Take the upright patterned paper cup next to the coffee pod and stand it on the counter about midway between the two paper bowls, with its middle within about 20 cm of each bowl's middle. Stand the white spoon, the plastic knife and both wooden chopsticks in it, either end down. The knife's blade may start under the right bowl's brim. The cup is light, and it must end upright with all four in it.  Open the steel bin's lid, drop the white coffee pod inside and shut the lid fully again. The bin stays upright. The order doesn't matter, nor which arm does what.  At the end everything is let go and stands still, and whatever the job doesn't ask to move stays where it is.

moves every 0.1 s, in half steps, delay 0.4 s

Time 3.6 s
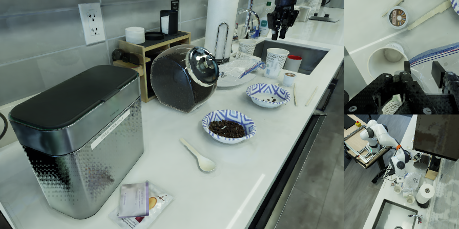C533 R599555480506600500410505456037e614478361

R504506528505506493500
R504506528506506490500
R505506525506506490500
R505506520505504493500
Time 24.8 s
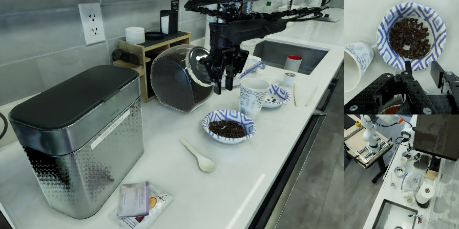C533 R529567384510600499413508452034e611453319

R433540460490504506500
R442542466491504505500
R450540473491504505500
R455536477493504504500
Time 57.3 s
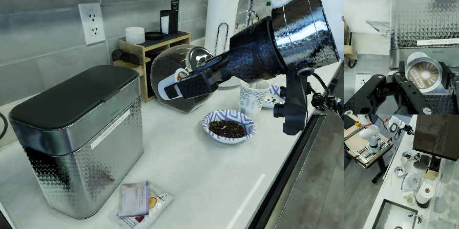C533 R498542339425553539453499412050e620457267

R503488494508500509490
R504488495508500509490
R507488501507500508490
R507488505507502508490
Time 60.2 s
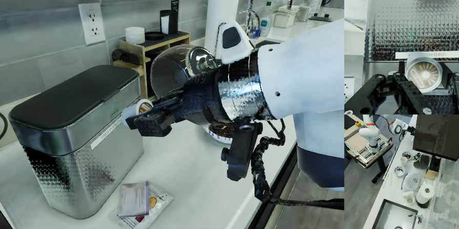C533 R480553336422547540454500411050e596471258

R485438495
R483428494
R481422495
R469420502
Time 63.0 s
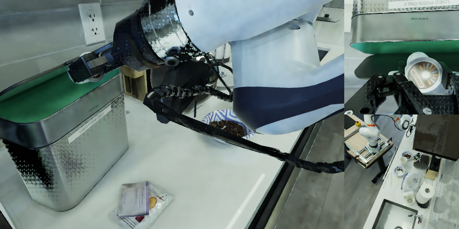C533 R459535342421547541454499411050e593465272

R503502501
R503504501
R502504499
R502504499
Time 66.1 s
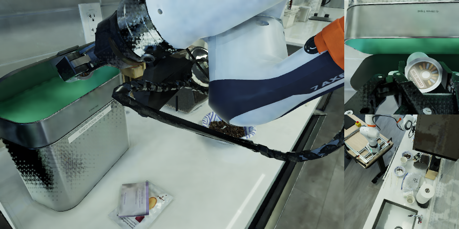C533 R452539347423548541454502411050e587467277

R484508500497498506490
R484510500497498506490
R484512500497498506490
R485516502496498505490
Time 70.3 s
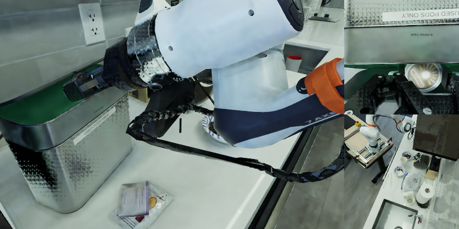C533 R455545344421547539455498411050e584471273

R516502504
R515502505
R514502504
R509502504
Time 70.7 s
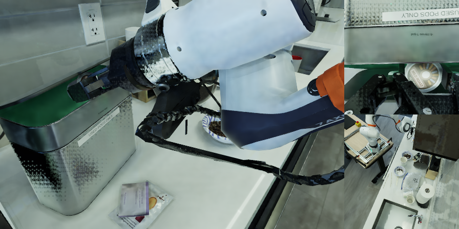C533 R456545343421547539454498411050e586470272

R505502501
hold
hold
hold
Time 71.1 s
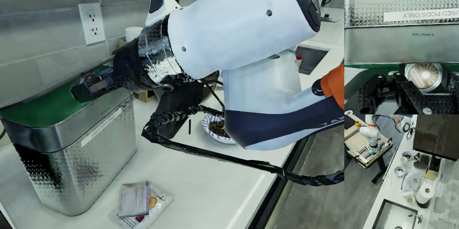C533 R458545343421547540454499411050e586470272

hold
R502500499
R505500497
R511500496
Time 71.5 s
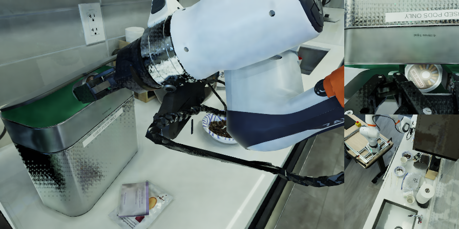C533 R459545343421547540455500411050e587470271

R515500494
R515500494
R514500492
R516500491
R514500492
R510500494
R504500495
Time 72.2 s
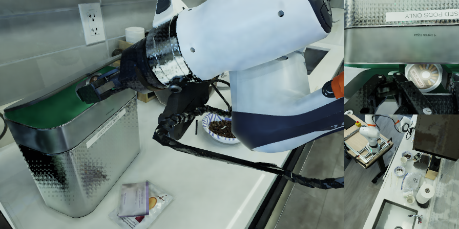C533 R461545343422547540454500411050e588469270

hold
hold
hold
R497498499
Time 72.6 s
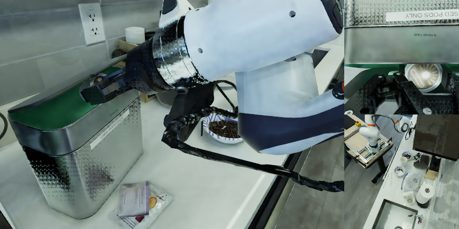C533 R462545342422547540454500411050e589469269

R494494501
R494494501501500502517
R494494501501500502517
R494494501501500502517
R494496501500500500511
R494496501
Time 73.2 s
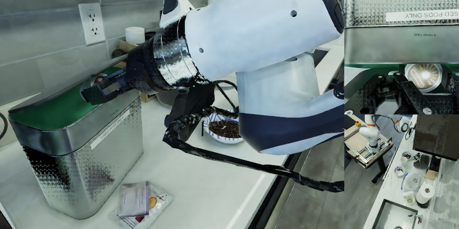C533 R462545342422547540454500411050e589469269

R494496501
R494496501
R494496501
R494496501
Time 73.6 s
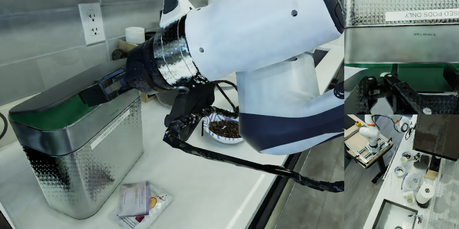C533 R462545342421547540455500411068e589469269

R495498503
R498500504
R498502504
R500504504
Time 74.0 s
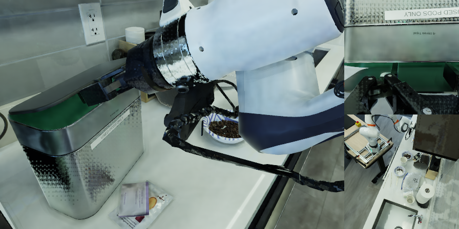C533 R462544342421547540455499411068e589469270

R500504504
R505500501
R511496499
R521492493
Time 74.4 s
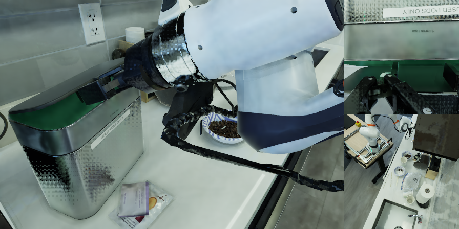C533 R462544342421547540455499411068e589469270

R533488488
R542492481
R551498476
R553506477
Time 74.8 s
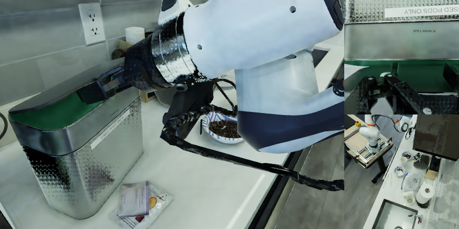C533 R462543342421547540454500411068e590468269

R555508476
R561508474
R566506474
R554504478
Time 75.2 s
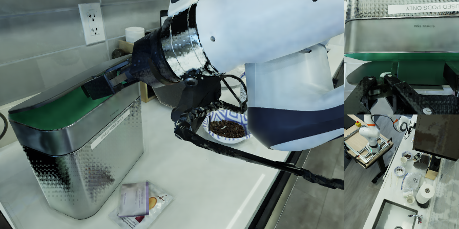C533 R466541341421546540454500411068e594467268

R552502477
R548500479
R546498480
R545498481
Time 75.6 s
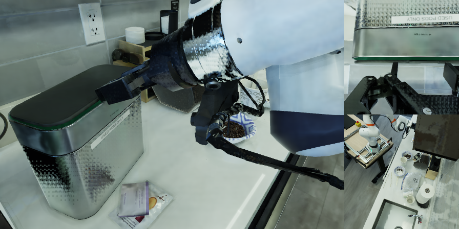C533 R473542338422548541454501411068e599465265

R541498483
R537498484
R535498485
R535498485
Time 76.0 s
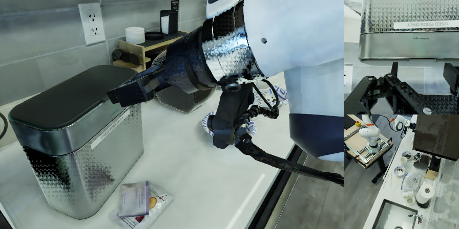C533 R477541336422548541454501411068e603464263

R533500486
R527500487
R522500490
R517500490
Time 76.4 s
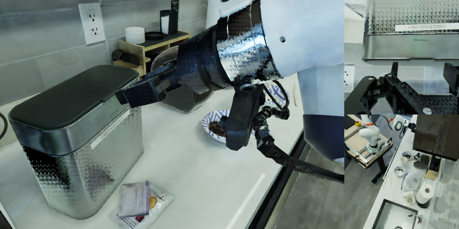C533 R481541335422548541454501411068e606463262

R516500491
R514500492
R514498492
R512500493
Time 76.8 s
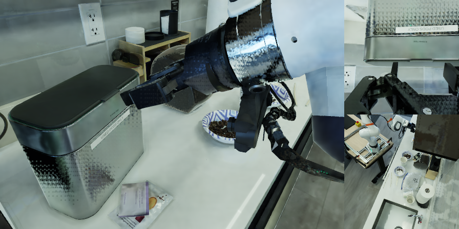C533 R482541335422548541454501411068e608463261

R509500495
R506500499
hold
hold
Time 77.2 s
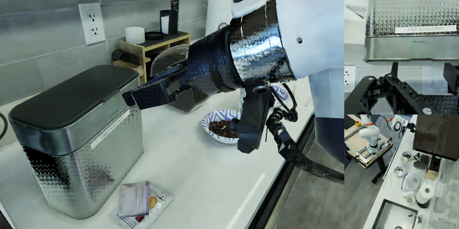C533 R483541334422548540454500411068e608463261

hold
hold
hold
R513494523
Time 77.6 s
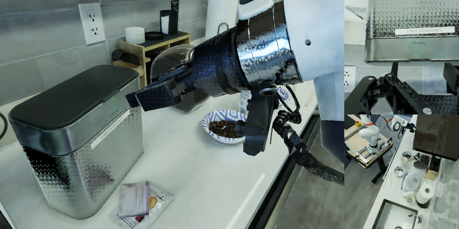C533 R484541334421547540455499411068e609463261

R530490545
R546488564
R554492571
R552498563497498495500
R554504559493502492500
R555508556491504492500
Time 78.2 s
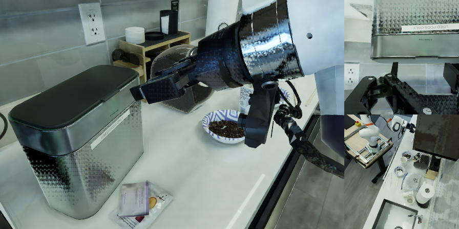C533 R487538339421545542453501412068e609462262

R555510556490506490500
R560518560487512485500
R562522564486516480500
R563522563484520479500
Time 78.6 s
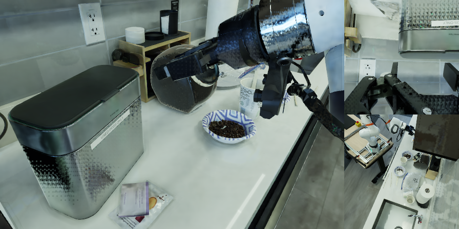C533 R496535351423546545451501413068e612458267

R545524543486516483500
R547526542484518484493
R551526549481522483493
R560524560480526481495
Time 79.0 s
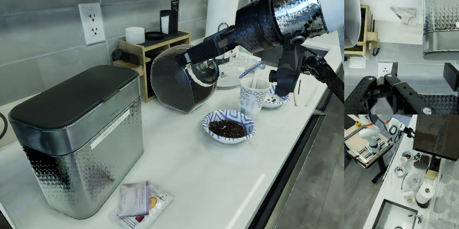C533 R506534362430552549444502417068e619455273

R543522547485520486500
R542524550484520484500
R548526556481524483500
R555524565480526481500
